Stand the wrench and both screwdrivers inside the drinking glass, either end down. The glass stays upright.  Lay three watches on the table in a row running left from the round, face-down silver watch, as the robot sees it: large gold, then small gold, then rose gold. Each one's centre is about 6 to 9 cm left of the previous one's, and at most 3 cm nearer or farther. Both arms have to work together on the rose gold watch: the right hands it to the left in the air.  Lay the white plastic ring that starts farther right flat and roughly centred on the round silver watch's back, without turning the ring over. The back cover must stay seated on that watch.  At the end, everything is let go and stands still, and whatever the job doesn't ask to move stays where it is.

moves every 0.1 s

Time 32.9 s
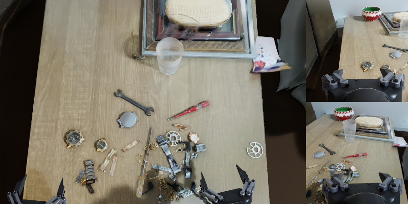C572 R542759286485558580598499520090e571664154 L434754281506556583600501492090e424664143

R494503507497506505460 L502505505498502501472
R488506515494513509460 L503510511496504502472
R483504522494516511460 L504510515495505502480e477510521
R483503523495515511462e487518519 L504510515495505503495e475509522
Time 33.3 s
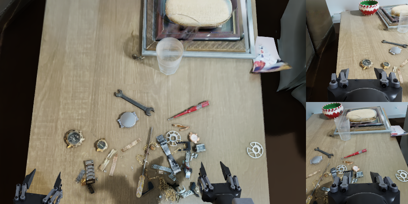C572 R537762291492564576599512501044e562669156 L435758285508562578599503487062e420666147

R484504522495515510474e495517521 L505510514495506503500
R483506520494514510486 L506511514495506502500
R480506520493514511500 L504511514495505502500
R483506520494515511500e480517523 L504511514495505503500
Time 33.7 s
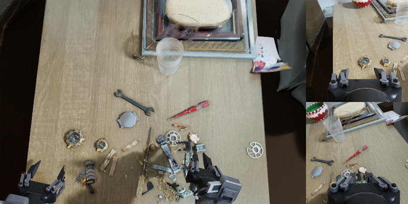C572 R530764297497570571595524481024e555675163 L436762289511567573598504481062e415670154

R487505522494516510500e486516526 L505511514495506503500
R483506520493514510500 L504511515495506502500e488509525
R480505521494514511500 L504512515495505502500
R485506520494515511500e490513530 L504512514495505503500
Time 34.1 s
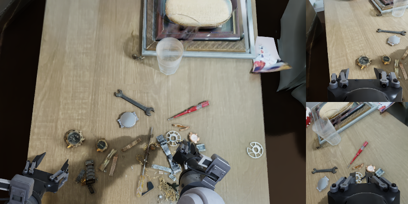C572 R524767304501577564584534458024e545681172 L438766295514573567596506473062e411674163

R487507520494515510500e503513534 L505512513495505503500
R484506521494514510500 L503511514495505503500
R481506520493514510500 L504511514495505502500
R483506520494515510500e503510538 L503511515495505502500
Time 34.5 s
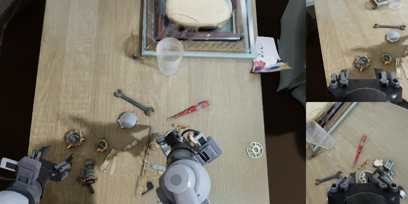C572 R517770312502585553563540433024e543686188 L440772301517579559594506465062e409678174

R483506521494514510500e506508539 L503511513495505503500
R484508520493514510500 L503510512495506503500
R484506521494514510500 L503509510495506502500e491502527
R483507520494515510500e502503539 L501508510495505503500
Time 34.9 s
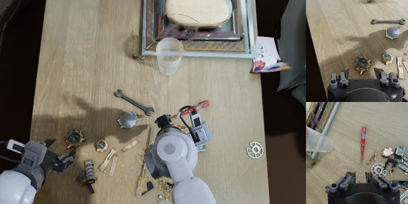C572 R510773320500590544540541418024e542689202 L441776305518584551590506458062e406679184

R485508519493515510500e505501540 L502508508494505503500
R485507520493514510500 L503507507495505503500
R486508519493514510500 L500505507495505503500
R486509517493514510500e502497536 L501505504495505502500
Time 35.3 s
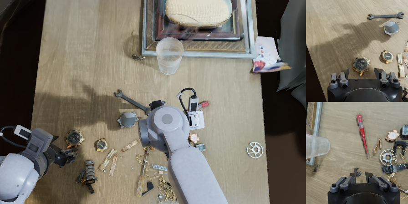C572 R503777326494594535514535407024e542689217 L442778307519588543587505451062e404680193

R494506510496508505500e510497525 L499502504497503502500
R496506508496508505500 L499503502497503502500
R492508508494512508500 L501504502495504502500
R494504509497509506500 L499502503497503502500e469483532
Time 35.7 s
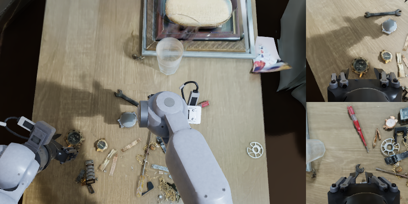C572 R500779329490595529499529404024e541687225 L443779308520590538585503447062e401679199

R497503508497509506500e506497515 L497502504497503503500e460474544
R495507504494513509500e505496517 L498504501495506504500
R500503507496508505500 L498502502497505503500
R499503504496509506500 L498502503497504503500
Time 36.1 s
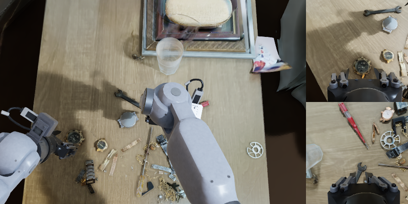C572 R498781331485596525484523404024e542686230 L443779310519592533582503443062e389670213

R496504503494513509500 L499504500495505503500
R497504505493516510500e504496514 L497502504495506504500
R499503506493516510500e505496514 L496502504495505504500
R501504505493514509500 L497503503495506504500
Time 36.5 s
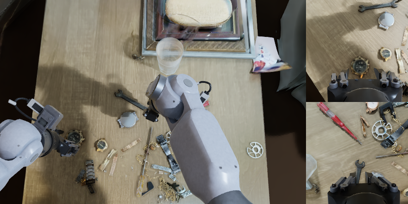C572 R496782332476595519462509408024e542685235 L444781309519595524578500438062e385663228

R498504504493515510500 L496503504496506504500
R498502503496509506500 L496502503497503502500
R501501502499503502500
hold
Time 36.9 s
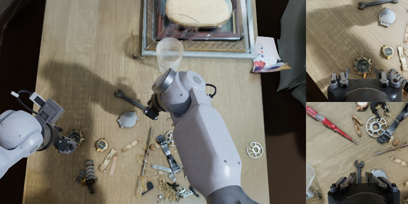C572 R495783333470594517450499413024e540684237 L443781310517597519575500434062e385659235

hold
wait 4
R499503502 L502504501
R499507503 L503507502
R499509502 L503508502
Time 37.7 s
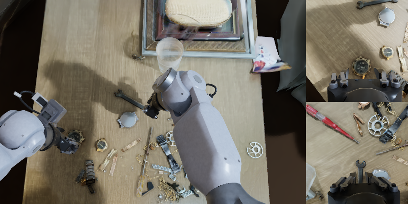C572 R495785334470594517449499414024e541684238 L444783311517597519575499434062e386659236

R498508500 L501507502501499500500e503496510
R498507500e509497507 L501506502e501493512
R498506501e510497507 L498505502
R503506500 L499505502
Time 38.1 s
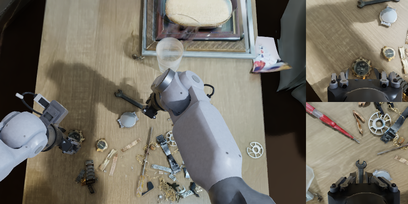C572 R494787335469594517449499414024e542683241 L444786311517597520576500435062e387658240

R500506499 L500505501
R499506500 L501505501e503495510
R498505500e505497506 L501506501e503494512
R499503500500500499493e507498505 L499503503
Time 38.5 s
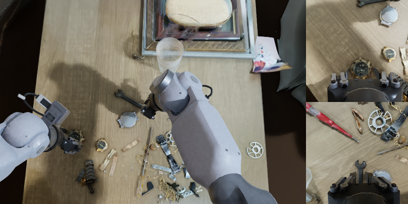C572 R493789335469594517449499414023e543682243 L445788311517597519576500435062e388657243

R503503499500499498493 L499502502
R501501499500499499495 L499501501500500501460
L500500501500500500460e501493509
R501501500500500500482 L500500501500500500460e500491511
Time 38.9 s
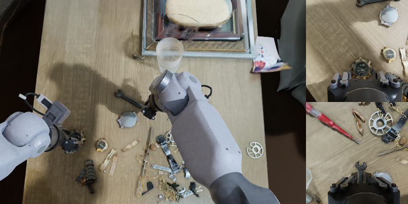C572 R494789335470594517450500414016e543682243 L445788311517597519576499435049e388656244

R501501500500500500482 L497500502501500501460
R501501500500500500488 L499500501500500500460
R501501499500500500488 L501500499500500500460
R501501499500500500488
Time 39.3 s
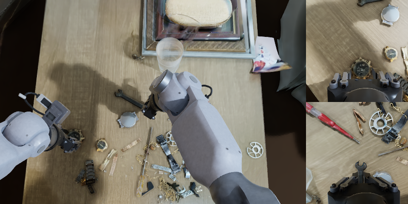C572 R494789335470594517450500414013e543682243 L444788312516597520576500435049e388655245

hold
hold
hold
hold
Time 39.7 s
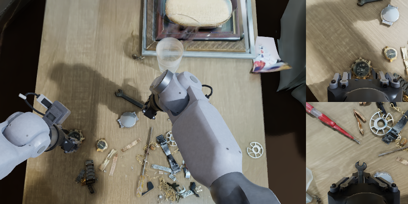C572 R494789335470594517450500414013e544682243 L445788312516597520576500435049e388655245

hold
R501484501501497497490 L500488500
R502467504502494495490 L500475500
R500463512506489492490 L504472504
R501469515508486490490 L510476507e495484511
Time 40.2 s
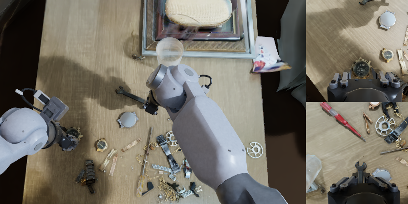C572 R496780337477596519459508409013e548682243 L445780312516597519576500435049e385652245

R502474512507486489490 L514485507e502487516
R504474514507486488490 L511492508
R502474514506485488490 L513498507
R502474513506485489490 L513500506
